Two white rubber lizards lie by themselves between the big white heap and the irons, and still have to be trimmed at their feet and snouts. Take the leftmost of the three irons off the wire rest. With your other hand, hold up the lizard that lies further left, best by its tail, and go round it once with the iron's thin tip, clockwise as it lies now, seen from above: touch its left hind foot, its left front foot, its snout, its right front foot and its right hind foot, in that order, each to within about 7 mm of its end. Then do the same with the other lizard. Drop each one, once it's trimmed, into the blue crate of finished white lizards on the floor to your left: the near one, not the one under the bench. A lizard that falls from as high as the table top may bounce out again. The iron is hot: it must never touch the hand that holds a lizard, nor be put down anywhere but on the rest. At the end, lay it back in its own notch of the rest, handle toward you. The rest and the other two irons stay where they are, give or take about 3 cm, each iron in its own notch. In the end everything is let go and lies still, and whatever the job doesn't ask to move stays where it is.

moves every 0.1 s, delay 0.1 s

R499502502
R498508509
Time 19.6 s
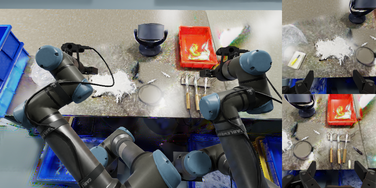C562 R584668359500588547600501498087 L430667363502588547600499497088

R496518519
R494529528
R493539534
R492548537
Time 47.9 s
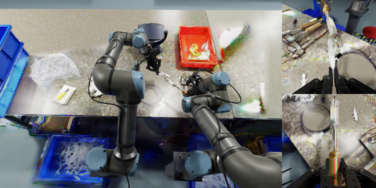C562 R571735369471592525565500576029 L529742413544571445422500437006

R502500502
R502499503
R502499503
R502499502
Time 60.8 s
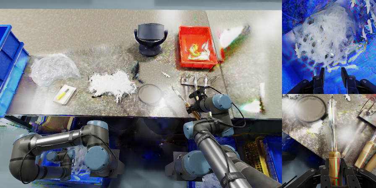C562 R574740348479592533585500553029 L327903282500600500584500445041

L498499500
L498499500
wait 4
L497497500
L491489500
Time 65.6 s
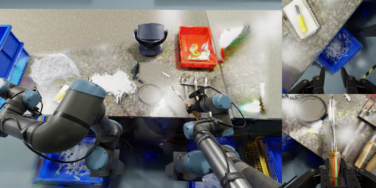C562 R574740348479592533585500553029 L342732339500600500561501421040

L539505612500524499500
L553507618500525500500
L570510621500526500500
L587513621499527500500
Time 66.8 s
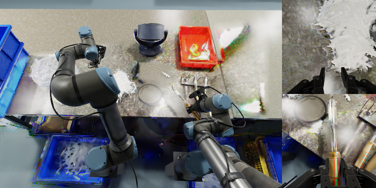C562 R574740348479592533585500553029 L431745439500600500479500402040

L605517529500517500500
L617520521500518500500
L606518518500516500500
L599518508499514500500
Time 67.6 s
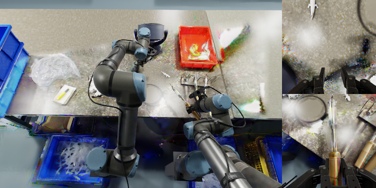C562 R574740348479592533585500553029 L508757447500600500443500418040

L585517481500512500500
L562514483500509500500
L538508490500506500500
L516504496
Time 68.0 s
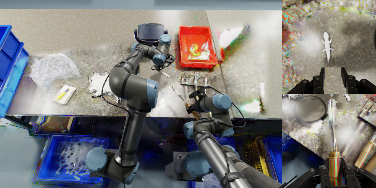C562 R574740348479592533585500553029 L537763440500600500432500427040

L503501499
hold
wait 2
L501506500500499500490
L502511500500499500490
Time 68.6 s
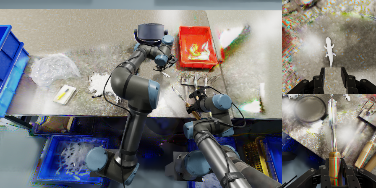C562 R574740348479592533585500553029 L539764439500600500431500428040

L503514500500499500490
L503514499
L502514499
L501515499
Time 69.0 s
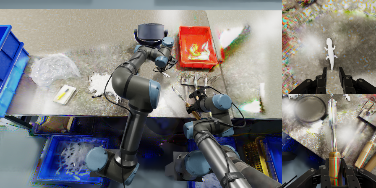C562 R574740348479592533585500553029 L540768439500600500431500427030

L501512499
L501509500
L501504500
L501502500
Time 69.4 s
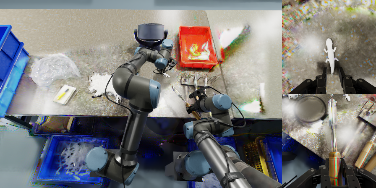C562 R574740348479592533585500553029 L540772439500600500431500427030

L501500500500500500470
L501500500500500500470
L500500500500500500471
L500500500500500500486
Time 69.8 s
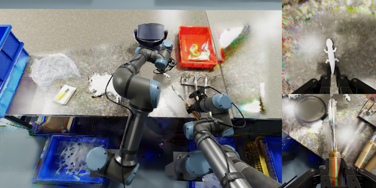C562 R574740348479592533585500553029 L540772439500600500431500427007

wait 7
L500494500
L500488500
L500482500
L500479501
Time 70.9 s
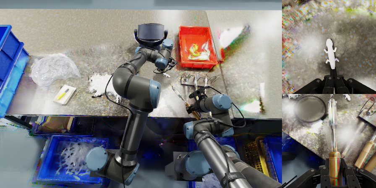C562 R574740348479592533585500553029 L540771439500600499431499427001

L500480501
L500480501
L500482501
L500488501
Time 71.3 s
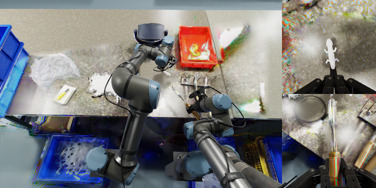C562 R574740348479592533585500553029 L540765439500600499431499427001

L500494501
L500497501
L500497501
L500497501
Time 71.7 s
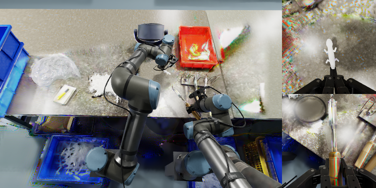C562 R574740348479592533585500553029 L540763439500600499431499427001

L500498500
hold
hold
hold
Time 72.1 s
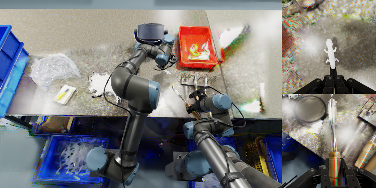C562 R574740348479592533585500553029 L540762439500600500431500427001

hold
L499500498498500499500
L495500491494502497500
L489498482487505494500
L484495473482507490500
L483489466478508487500
L483481463477507483500
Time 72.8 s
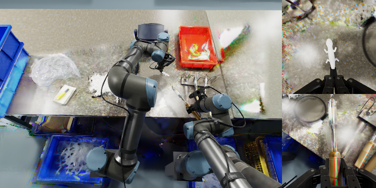C562 R574740348479592533585500553029 L536762432508598482427494432001

L485473463476505480500
L487467467478503478500
L490463472481501478500
L492464478485499480500
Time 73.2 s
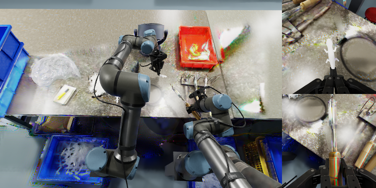C562 R574740348479592533585500553029 L531752419528584454421494439001

L494469485489498484500
L497480492493498490500
L499490498497499496500
L500497500
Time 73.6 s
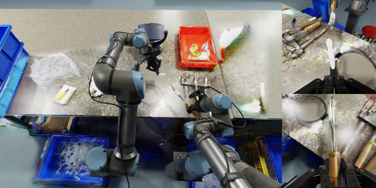C562 R574740348479592533585500553029 L529742413543571444421500438001

hold
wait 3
R500498507500498500490
R499495524499493500490
R498493548499487499490
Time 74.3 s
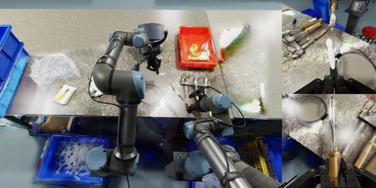C562 R574740350479592532584500555029 L529742413544571444422500438001

R500497567499483499490
R504505575500481500490
R508512568500483501490
R508513548500488501490
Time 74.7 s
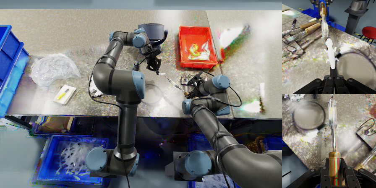C562 R575740373473593527571500571029 L529742413544571444422500438001

R504507522500495500490
R501502506
hold
hold
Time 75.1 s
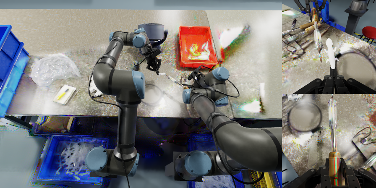C562 R576742381471593525565500576029 L529742413544571444422500438001

hold
R498501498
R496501497
R494501496
R495500497
R495500497
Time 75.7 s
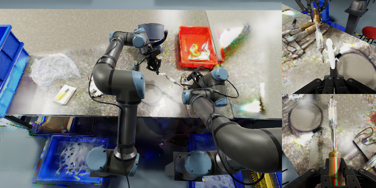C562 R575743380471593525565500576029 L529742413544571444422500438001

R497500498
R497500498
R497499498
R497499498
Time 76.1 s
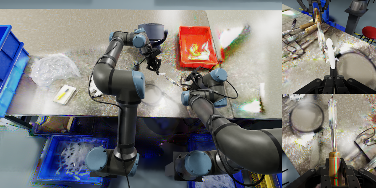C562 R574743380471593525565500576029 L529742413544571444422500438001

R497499499
R497498500
R497496501
R498493502
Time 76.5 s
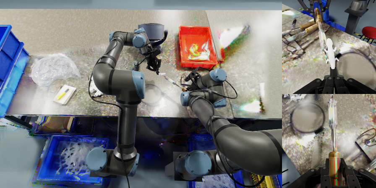C562 R573742379471593525565500576029 L529742413544571444422500438001

R499491502
R500493501
R500497501
hold
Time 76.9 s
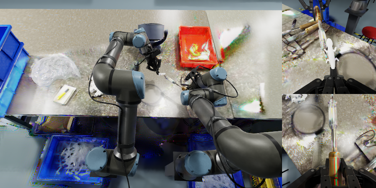C562 R572740380471593524565500576029 L529742413544571444422500438001

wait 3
R502500501
R503501501
R505501502
R505500503
R507496500
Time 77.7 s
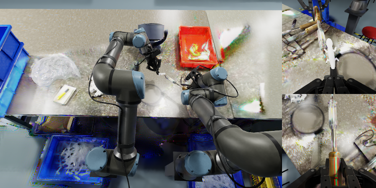C562 R573740380471593525565500576029 L529742413544571444422500438001

R509493495
R508494494
R507493492
R506493491
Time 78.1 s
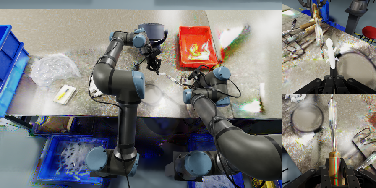C562 R576739379471593525565500576029 L529742413544571444422500438001

R505493491
R501497494
R498499496
R497500496
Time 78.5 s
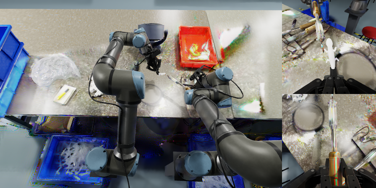C562 R577736377471592525565500576029 L529742413544571444422500438001

R498500496
R499500497
R499498498
R499497499
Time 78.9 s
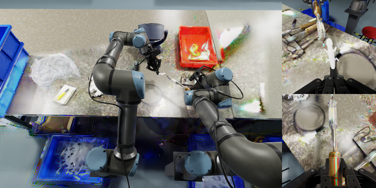C562 R577736376471592525565500576029 L529742413544571444422500438001

R500494499
R500493500
R500495500
R500497500
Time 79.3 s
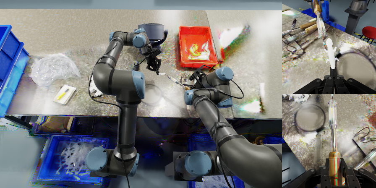C562 R576734376471593525565500576029 L529742413544571444422500438001

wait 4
R502500501
R503500502
R505500503
R505500503
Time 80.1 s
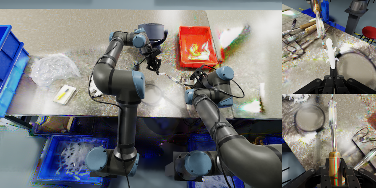C562 R577734376471593525565500576029 L529742413544571444422500438001

R504495500
R503489497
R502488496
R501489494
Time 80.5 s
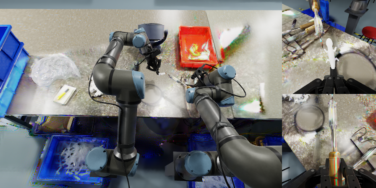C562 R578731376471593525565500576029 L529742413544571444422500438001

R498490491
R498491491
R497497494
R498501496
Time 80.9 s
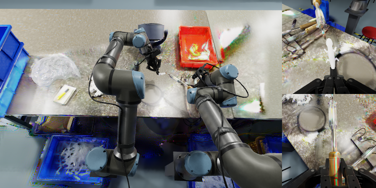C562 R578728374471592525565500576029 L529742413544571444422500438001

R497501497
R498500497
R498501498
R499502498
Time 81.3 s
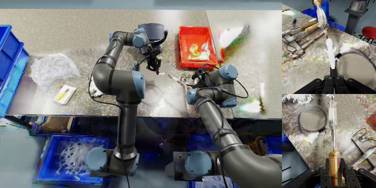C562 R577728373471592525565500576029 L529742413544571444422500438001

R499503499
R499503499
R499504499
R500504499
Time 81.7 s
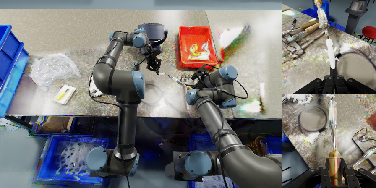C562 R577728373471592525565500576029 L529742413544571444422500438001

R500504499
R500504499
R500504499
R500504499
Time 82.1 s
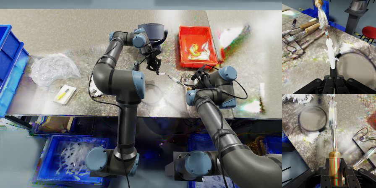C562 R577729373471592525565500576029 L529742413544571444422500438001

R500505499
R500505499
R500503499
R500502499
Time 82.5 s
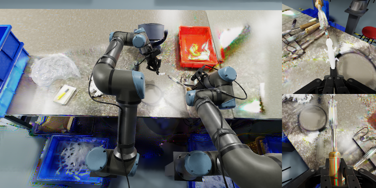C562 R577730373471592525565500576029 L529742413544571444422500438001

hold
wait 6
R501500498
R502500497
R499498496
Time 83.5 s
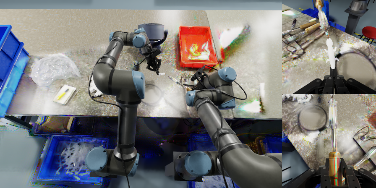C562 R577731372471593525565500576029 L529742413544571444422500438001

R496497496
R492498497
R492500498
R492501499
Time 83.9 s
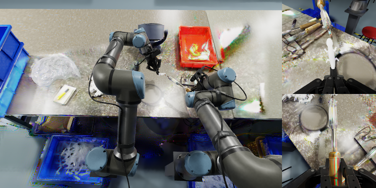C562 R575730371471593524565500576029 L529742413544571444422500438001

R494500499
R495502500
R496503501
R496504502
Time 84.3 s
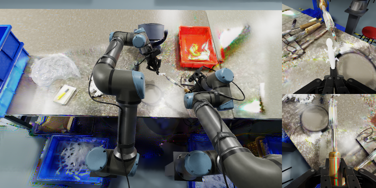C562 R573731371471593525565500576029 L529742413544571444422500438001

R497504502
R497503502
R499502502
R501501502
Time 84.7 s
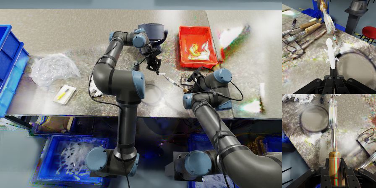C562 R572732371471593525565500576029 L529742413544571444422500438001

R503501503
R503500503
R502499503
R501500501
